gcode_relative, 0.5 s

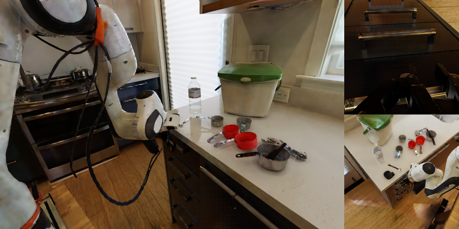R 561 43 -103, 36 9 -93, 23 96 18, 34. Camera 85 -458 386, 65 64 -41, 67 -73 -8

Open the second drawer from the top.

G91 G1 X-34.7 Y17.1 Z-23.5 A9.3 B0.2 C-30.1 S33.8
